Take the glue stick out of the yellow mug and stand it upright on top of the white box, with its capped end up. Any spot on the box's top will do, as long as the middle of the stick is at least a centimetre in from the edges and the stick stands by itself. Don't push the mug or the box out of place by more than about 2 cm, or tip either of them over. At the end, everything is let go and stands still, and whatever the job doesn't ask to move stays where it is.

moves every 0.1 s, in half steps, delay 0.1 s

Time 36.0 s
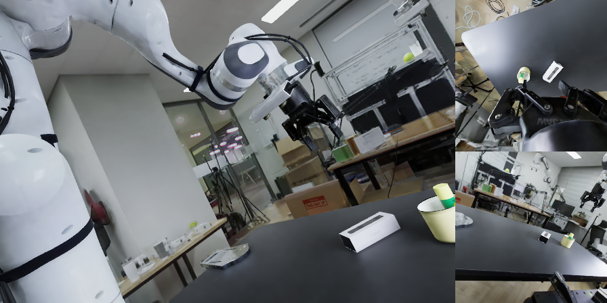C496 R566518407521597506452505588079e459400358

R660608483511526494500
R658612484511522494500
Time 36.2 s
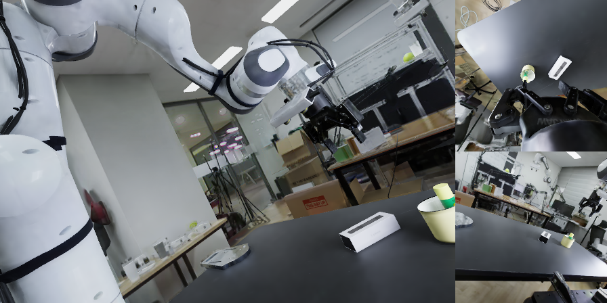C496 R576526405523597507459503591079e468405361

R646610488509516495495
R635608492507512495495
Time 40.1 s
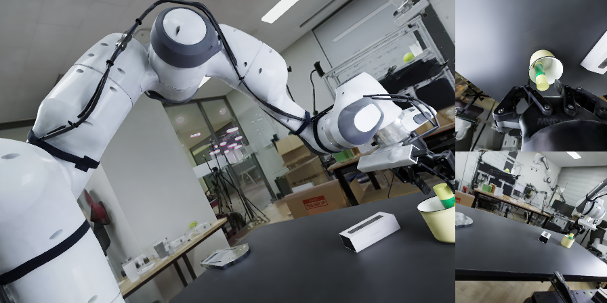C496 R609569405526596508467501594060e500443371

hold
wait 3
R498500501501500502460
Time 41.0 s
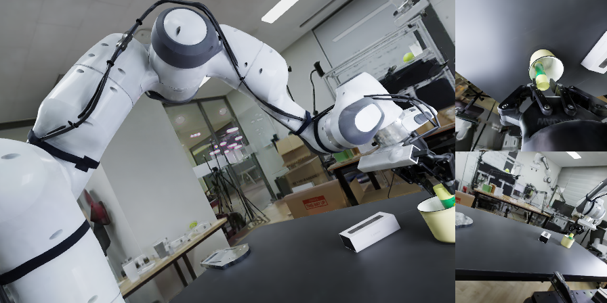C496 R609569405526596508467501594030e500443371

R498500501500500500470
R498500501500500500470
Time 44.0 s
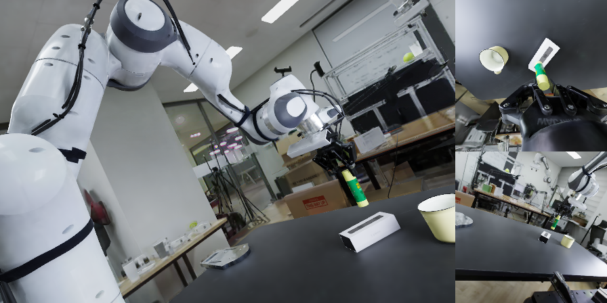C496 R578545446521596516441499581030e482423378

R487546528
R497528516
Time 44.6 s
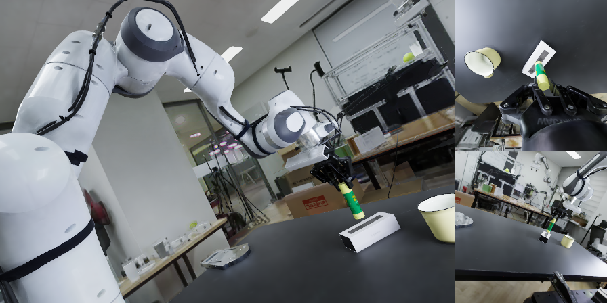C496 R574553450521596516440500580030e483426382

R511494502
R509496501
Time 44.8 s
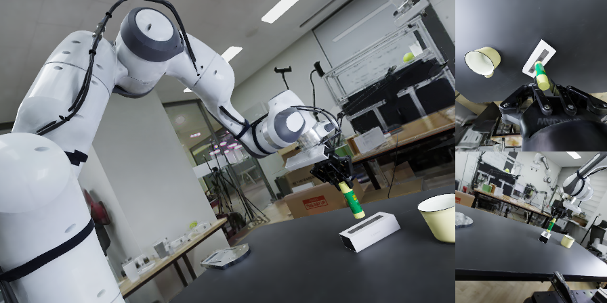C496 R575552450522596516440500580030e483426382

R507498502
hold
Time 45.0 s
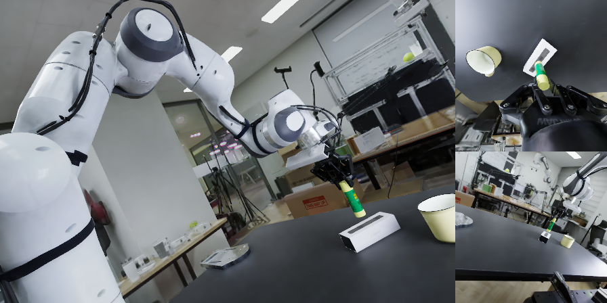C496 R575552450523596516440501580030e482426382

hold
hold
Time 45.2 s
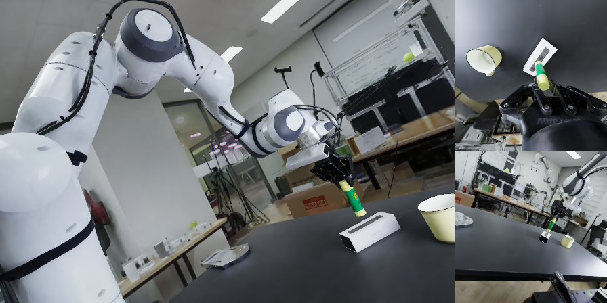C496 R575552450523596516440501580030e482426382

R500504500
hold
hold
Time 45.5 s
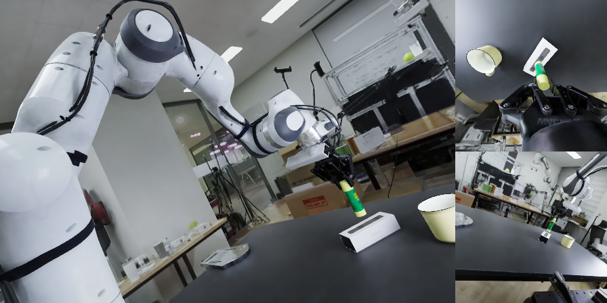C496 R575552450523596516440501580030e482426382

hold
hold
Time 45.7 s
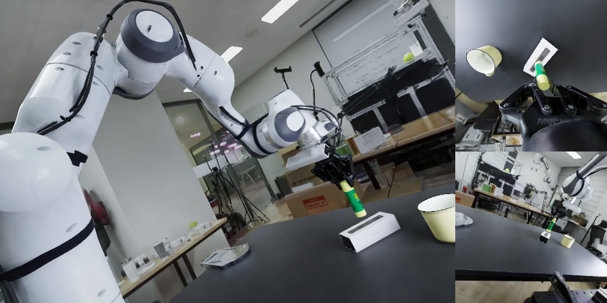C496 R575552450523596516440501580030e483427383

hold
R496512501
R496522501
R494526502
R497528503
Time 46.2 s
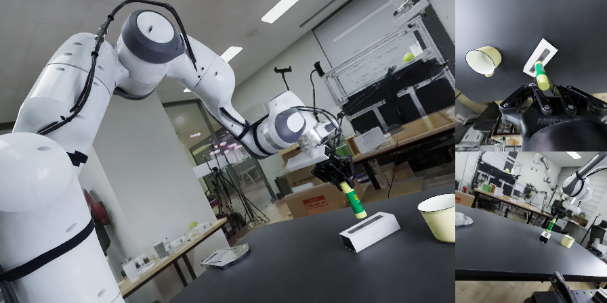C496 R575554450522596515440501580030e483427383

R499524504
R501522504
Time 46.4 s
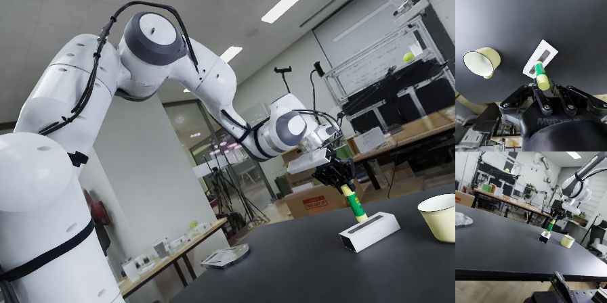C496 R575556450522596515440501580030e483429383

R501516504
R501516504
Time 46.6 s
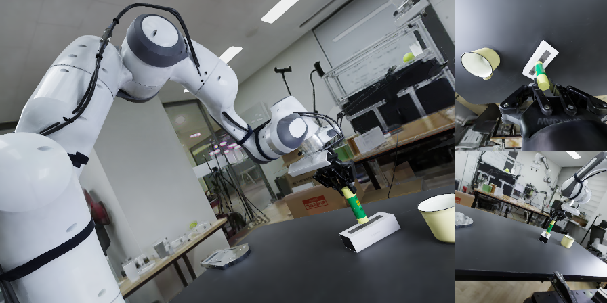C496 R575558450522596515440501580030e484429384

R501516504
R501512504
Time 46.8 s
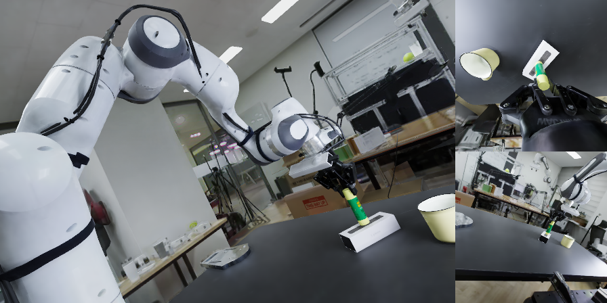C496 R575559450522596515440501580030e484430384

R501508504
R501504504
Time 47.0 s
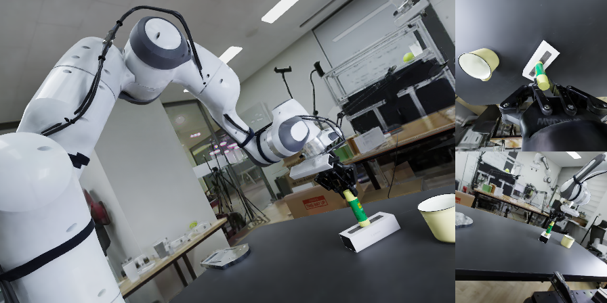C496 R575560450522596515440501580030e484430384

R501504504
R499504504
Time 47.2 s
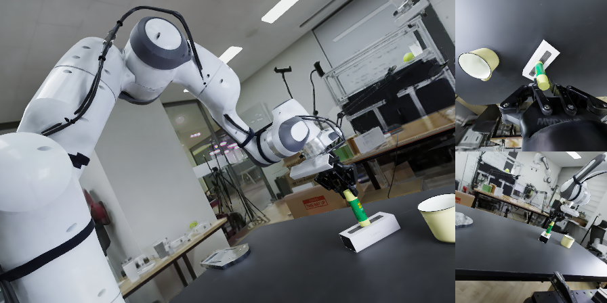C496 R575560450522596515440501580030e484431384

R499504503
hold
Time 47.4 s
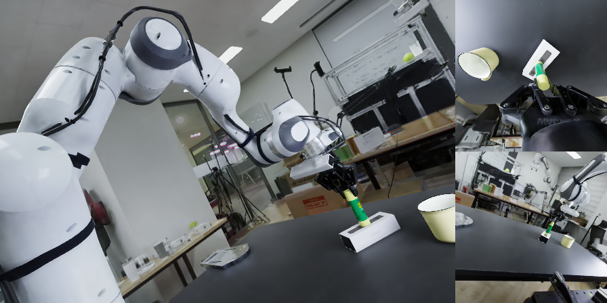C496 R575560450523596516440501580030e485431384

hold
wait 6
R498502501501500502528
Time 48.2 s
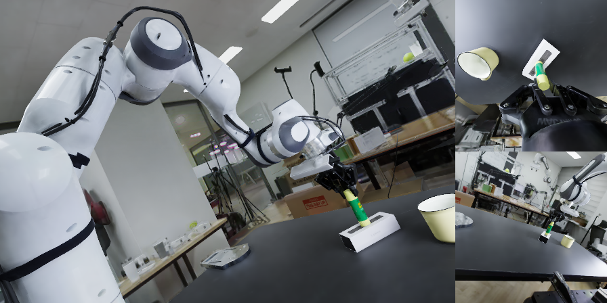C496 R575560450523596516440501580030e485431384

R498502501501500502528
R498502501501500502528
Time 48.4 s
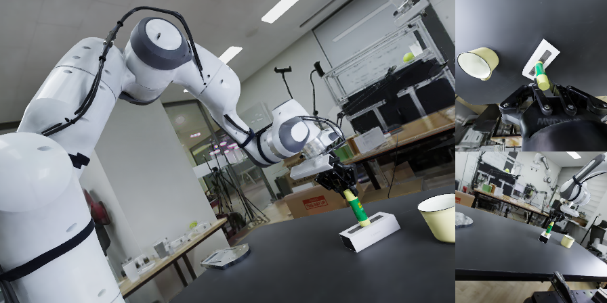C496 R575560451523596516440501580034e485431385

R500498500500500500520
R506490498500500500511
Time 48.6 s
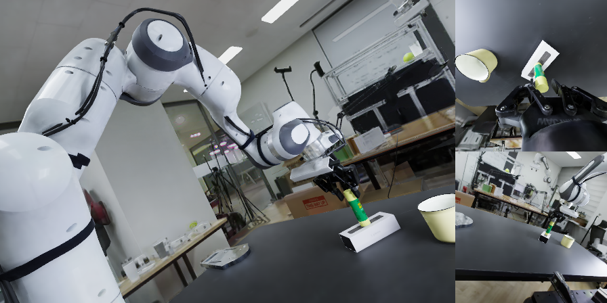C496 R574562451522596516441500580057e485432385

R506484498
R506486498
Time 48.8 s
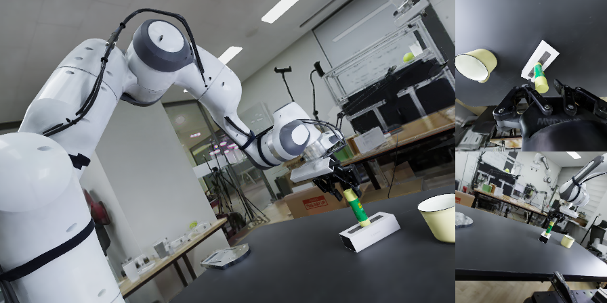C496 R574562451522596516441500580058e485432385

R501490496
R497494492
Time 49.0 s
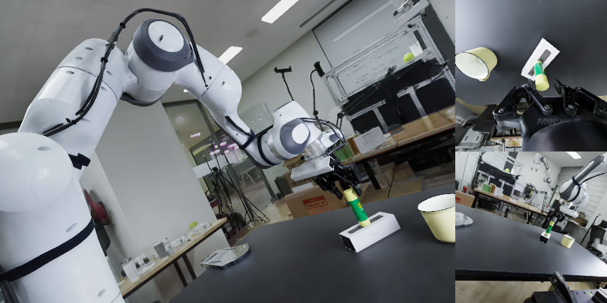C496 R575561451523596516441500581058e485432385

R495496493
R494496494
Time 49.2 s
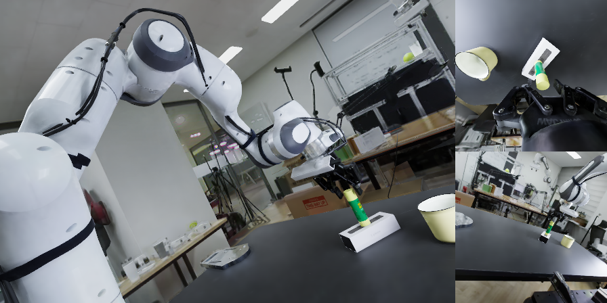C496 R576561451523596516441500581058e485432385

R492496496
R494496496
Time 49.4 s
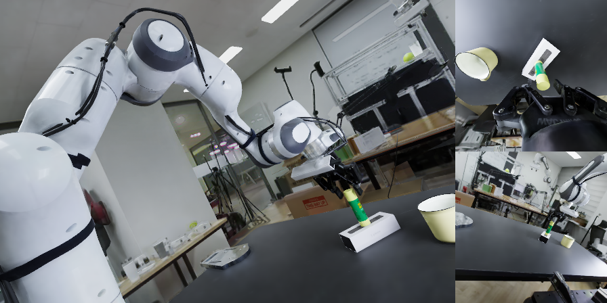C496 R575561451523596516441500581058e485432385

R490478495500498500506
R487462492500498500506
